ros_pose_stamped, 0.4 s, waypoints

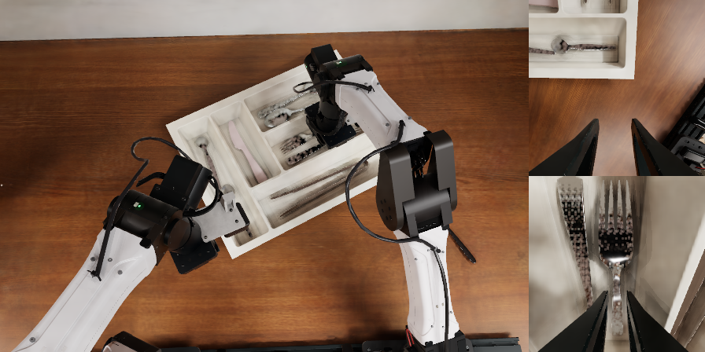R 451 -116 27, -1 0 -100, -90 -44 1, 20. L 202 135 137, 8 -18 -98, -90 -44 0, 35. Camera 27 35 894, 37 -2 -93, -3 -100 0
right_pose: {position: {x: 0.4513, y: -0.1161, z: 0.0272}, orientation: {x: 0.849, y: -0.528, z: -0.003, w: 0.003}}
right_gripper: {position: 0.0198}
left_pose: {position: {x: 0.2024, y: 0.1347, z: 0.1370}, orientation: {x: 0.845, y: -0.526, z: 0.082, w: 0.052}}
left_gripper: {position: 0.0350}

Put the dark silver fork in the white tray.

right_pose: {position: {x: 0.4499, y: -0.1177, z: 0.0915}, orientation: {x: 0.851, y: -0.524, z: 0.016, w: -0.017}}
right_gripper: {position: 0.0195}
left_pose: {position: {x: 0.2026, y: 0.1346, z: 0.1371}, orientation: {x: 0.845, y: -0.526, z: 0.083, w: 0.052}}
left_gripper: {position: 0.0360}
